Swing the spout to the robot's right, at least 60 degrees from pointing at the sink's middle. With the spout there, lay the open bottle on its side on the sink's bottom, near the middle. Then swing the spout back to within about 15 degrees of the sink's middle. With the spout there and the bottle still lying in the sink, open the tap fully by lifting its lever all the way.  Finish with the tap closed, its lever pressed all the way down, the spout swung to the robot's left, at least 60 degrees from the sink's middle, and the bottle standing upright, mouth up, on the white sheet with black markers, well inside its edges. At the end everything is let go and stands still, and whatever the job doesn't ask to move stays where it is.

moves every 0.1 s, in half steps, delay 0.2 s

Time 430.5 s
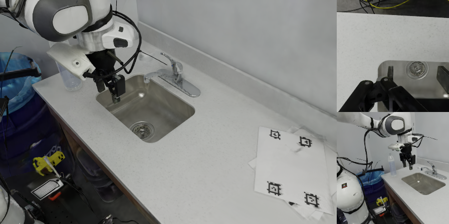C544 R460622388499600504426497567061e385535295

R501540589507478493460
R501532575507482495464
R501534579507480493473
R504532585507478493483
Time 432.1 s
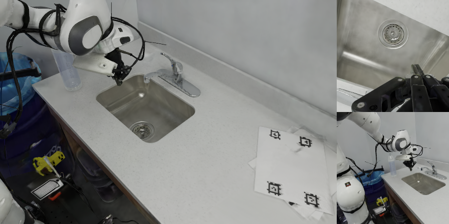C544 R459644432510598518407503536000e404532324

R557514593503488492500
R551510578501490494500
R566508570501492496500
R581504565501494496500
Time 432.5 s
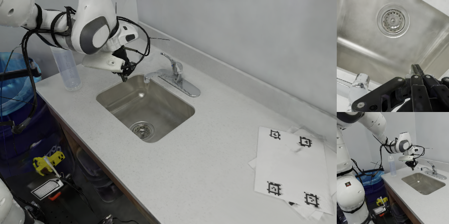C544 R463647442511597520405504531000e409534332

R594500560
R599500527499492496500
R596500492495488495500
R584498468495486495500
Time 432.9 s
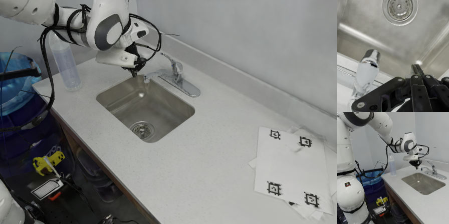C544 R472648450512597522405505530000e415537340

R580494453493480495500
R576492449493476493500
R579492443491472493500
R561490456495478495500
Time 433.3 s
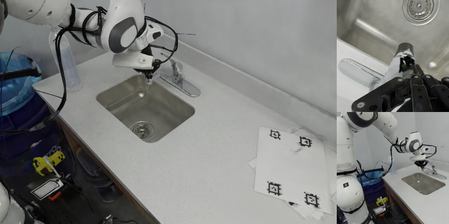C544 R485649446514597521403509523000e419539341

R566490461495478495500
R574490466493476495500
R586490466493474495500
R573492474494480497500
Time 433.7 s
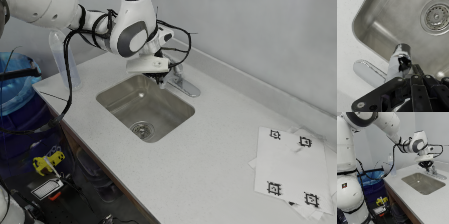C544 R495649440516597519402513512000e421539340

R581494486495478495500
R586496494495476493500
R593496500497474493500
R583496502497478493500
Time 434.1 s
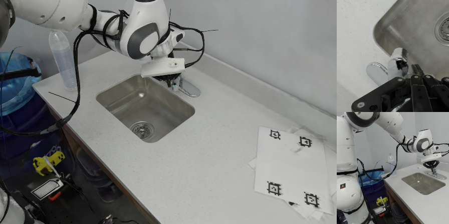C544 R505648435517597518402517501000e423539340

R577496509499480494500
R569496514501482492500
R562494517501484492500
R556494518503486492500
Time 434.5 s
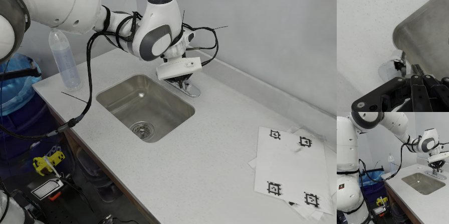C544 R515648434519596519403521490000e427542342

R552494518503488492500
R548494517505490493500
R544494517505492493500
R542494516505492493500
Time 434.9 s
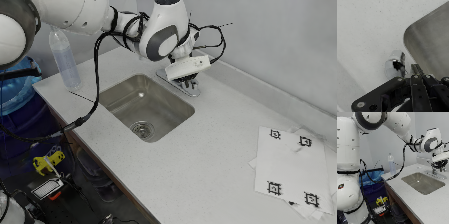C544 R521648435521596519404524484000e430543343

R540492516505492493500
R540492516505492493500
R536492515505494495500
R530492513505496497500
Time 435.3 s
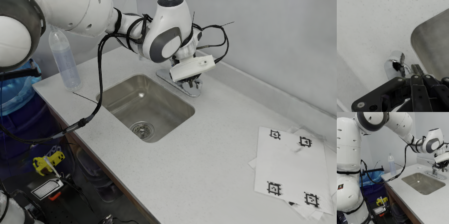C544 R524648435522595521405526481000e431544344

R527492512
R523492511
R520492513
R518492513
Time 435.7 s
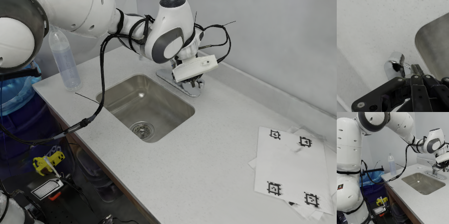C544 R526648436523595521406527480000e432545344

R516494513
R511496510
R505498507
R499498504
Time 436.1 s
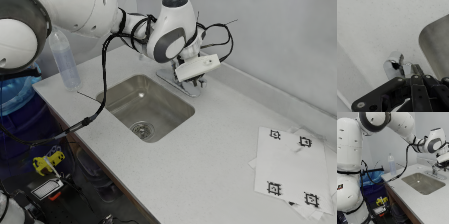C544 R528648436523595522406528480000e433545345

R498498502
R496498501
R494500499
R494502499
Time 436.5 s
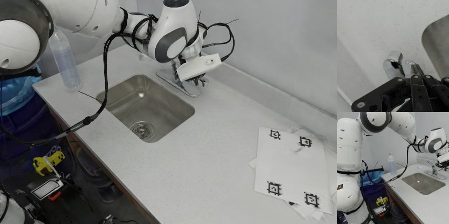C544 R529647437524594523406529480000e434546345

R494502497
R496502497
R497502495
R497502495
R497502495
R477460491505494507500
R458420486510490512500
R426392481517484519540
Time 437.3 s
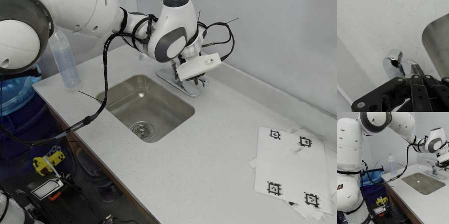C544 R528647438524594524406529480000e433545345

R399380475521478523540
R380412478521478523540
R374450479519478521540
R373482483517478521540
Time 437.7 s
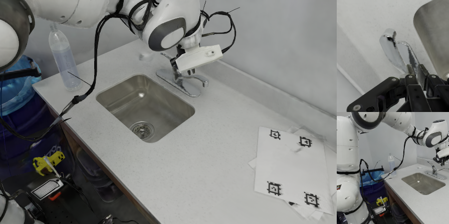C544 R519631439511592538406522475022e428541339

R377500486515480520540
R381504487515480520540
R385500487517480521539
R415498484512486514530
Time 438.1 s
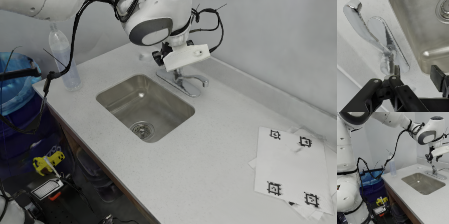C544 R505629440499588547407516468053e421537334

R415494484512486514521
R409494487514484516512
R394492491517482519500
R419494488512486514500
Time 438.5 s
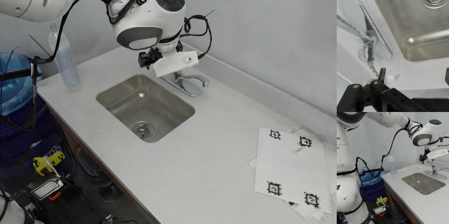C544 R492629441487583554408511462086e418535331

R415494488512486514500
R408494491514486516500
R394494494517482519500
R387498496519482519500
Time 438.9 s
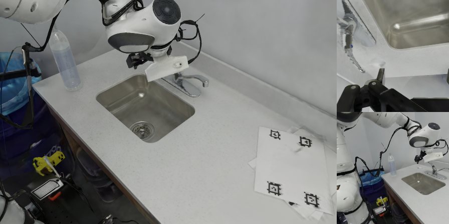C544 R481629443476577559411506456088e415534330

R385500497519480519500
R387502498519480519500
R389506500519480519500
R389508500519480519500
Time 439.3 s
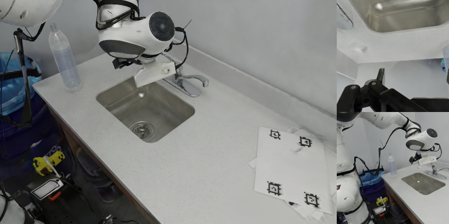C544 R466630445463567564414503448088e413534329

R393510500519482519500
R394516505521482521500
R396520507521480521500
R400526510521480521500
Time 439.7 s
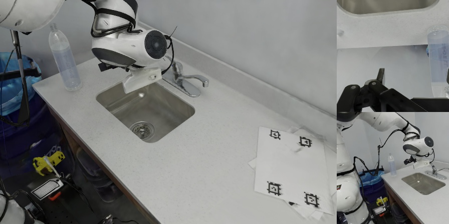C544 R451631447451556567420500441088e412534329

R403532514519480521500
R405538516519480521500
R411538517519480521500
R432530512514484516500
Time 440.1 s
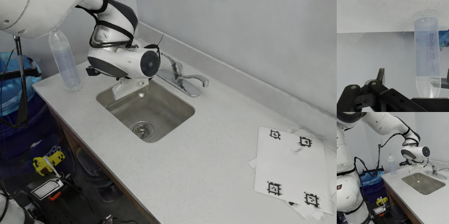C544 R437634449440543567425500434088e414535332

R442526510512488514500
R450518509510488514500
R454512509510490512500
R458510508508490511500
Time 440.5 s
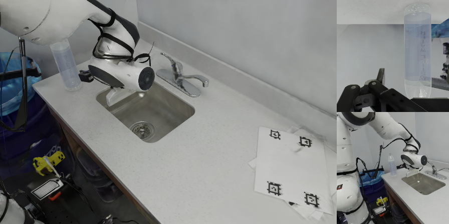C544 R427639452432532566430499428088e419537337

R464510509509490509500
R469508508507492507500
R473506508505492507500
R475504508505492507500
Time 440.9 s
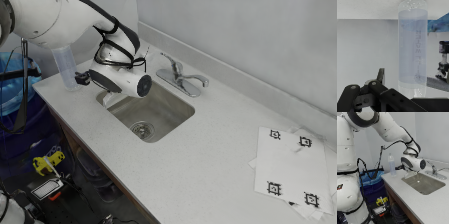C544 R422641452429526565433500426088e422539340

R475504508505492507500
R475504508505492507500
R481502505503494507500
R485500504501496504500
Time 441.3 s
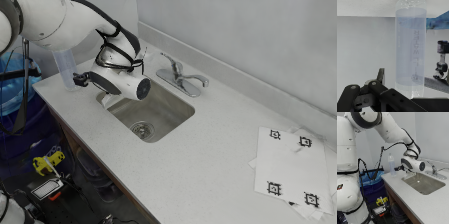C544 R420643453427523564434501425088e423540342

R490498503
R490496503
R490496503
R490496501
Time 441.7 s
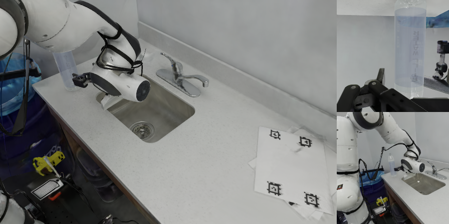C544 R419643454426521564435501424088e424541343

R492498501
R496500499
hold
hold
hold
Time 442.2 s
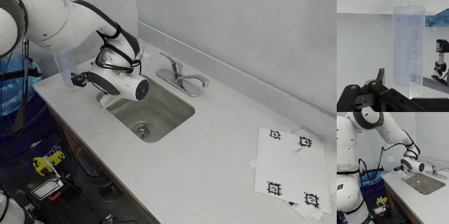C544 R417643454425521563436501423088e424541343

hold
hold
hold
hold
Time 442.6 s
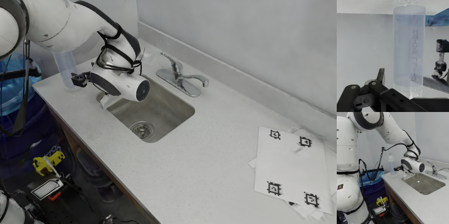C544 R418643454425520563436500424088e424541343

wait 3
R479508519
R460516541
R449522555
R439526568
R435528573
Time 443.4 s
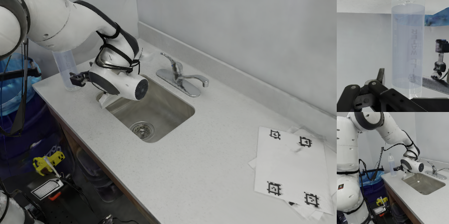C544 R414643456424520562437500422088e424542345

R439526568
R439526568
R438526568
R453522556500506498500
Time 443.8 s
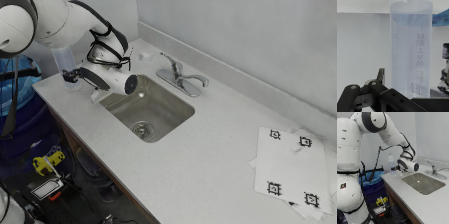C544 R404646464423520561438499422088e424544350

R461520547503504496500
R468518542503506496500
R479514533503506496500
R484510524503506496500
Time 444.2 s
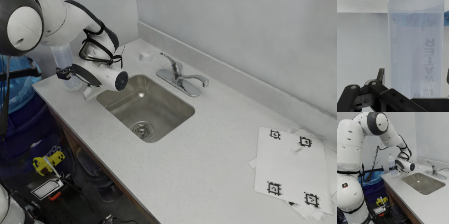C544 R395648471423520560438498421088e423546354

R490508515503506496500
R495506509503506494500
R499506506503506494460
R499506506503506494460
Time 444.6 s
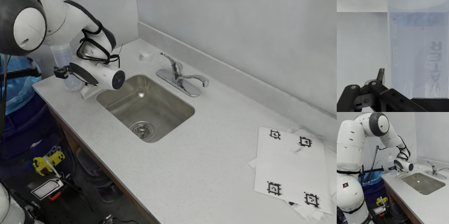C544 R393649473423520560438497421088e423547356

R499504506503506494460
R499504506503506494460
R499506506503506494460
R499506504503504494460
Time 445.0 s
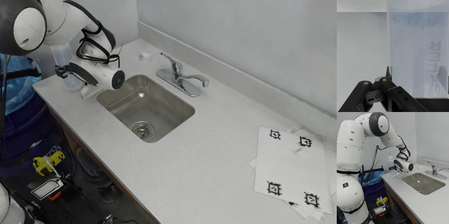C544 R393649474423520560438497422067e423547356

R500506500503504496460
R503506496503502496460
R503506494
R503506492
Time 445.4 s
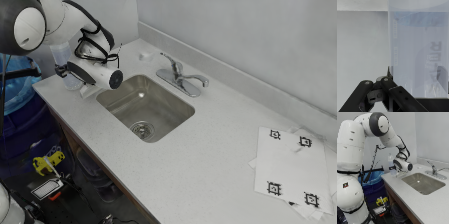C544 R392649475424520562436499423066e423547356

R503506492
R503506494
R508490489
R514472486
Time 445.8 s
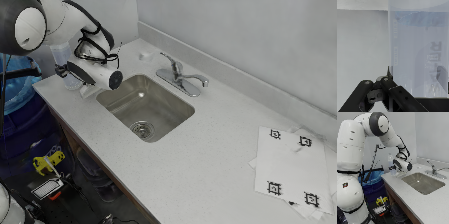C544 R392649475425520563436500423065e423547356

R512438486
R510402487
R503402490
R495406495499496506490
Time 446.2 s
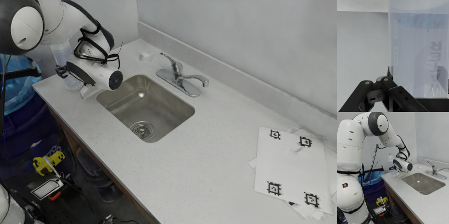C544 R394649474426522564435501424066e422546355

R488420498499494508490
R486434498499494510490
R486440500499494510490
R486442502499494510490
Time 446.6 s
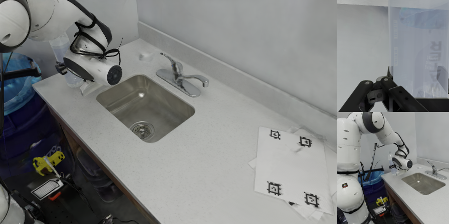C544 R396644473427524565434503425066e420543351

R488444502499494510490
R490454503499496510490
R495470503497498508490
R499488504497500506490
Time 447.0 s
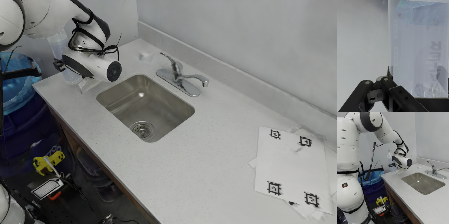C544 R394639473426522563436502424066e418542349

R502502502
R503508505
R503510505
R503510505
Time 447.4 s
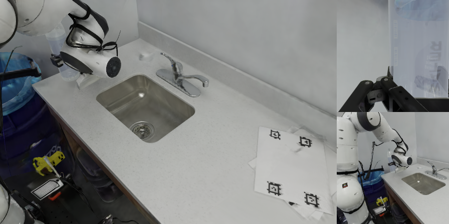C544 R393636473425521563436500423066e417541347

R503508505
R503506505
R503502505
R503498505
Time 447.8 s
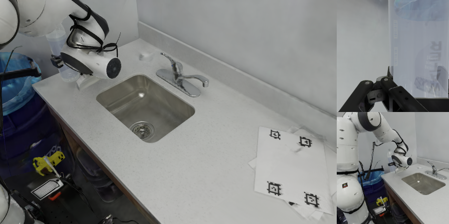C544 R393637473425521562436499423066e418541348

R503496505
R501496504
hold
hold
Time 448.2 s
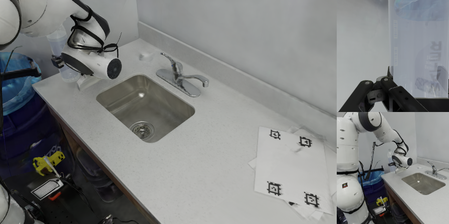C544 R394637473425521563436499423066e418541348

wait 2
R526508488492500489490
R554514476481500479490
R562514475479502477490
R575508471472506472490
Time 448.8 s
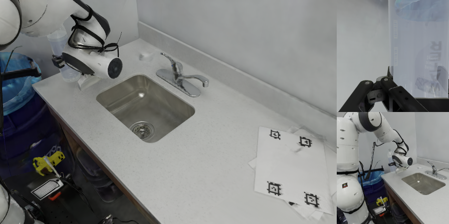C544 R396638472425524561437500422066e418541348

R580504465468508467490
R567500467472506472490
R572500464470508469490
R578502463468508467490
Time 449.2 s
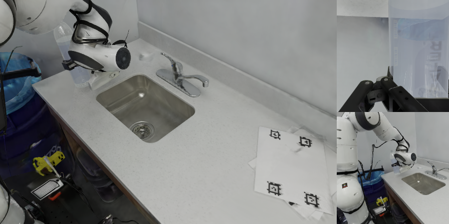C544 R406641469428539558437499422066e417540346

R569504468472508472490
R576502467472510470490
R582504466470510467490
R573502470474510470490
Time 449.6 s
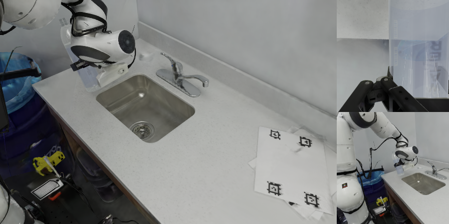C544 R417643463436558551437498423066e415538342

R579500471474510468490
R585500470473510466490
R574498475476510470490
R580496475476512468490
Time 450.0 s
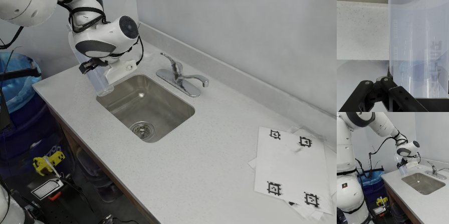C544 R427646458445572543436496423066e415537340

R585498474475512466490
R576496479478510469490
R578496479479510467490
R584496478477508466490
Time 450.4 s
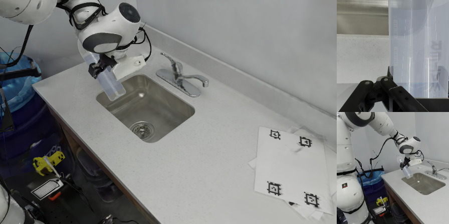C544 R438649453457584532434495425066e415537340

R573496484480508469490
R577500485480508469490
R579506485479508467490
R570506490480506471490
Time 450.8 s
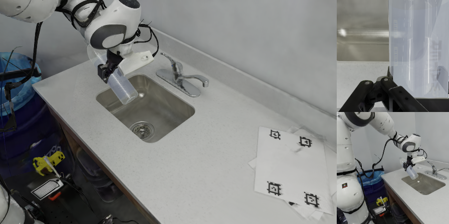C544 R449650447470593521432495426066e416537340

R570516490480506471490
R572524490478504470490
R566526491480504471490
R561540495480504473490
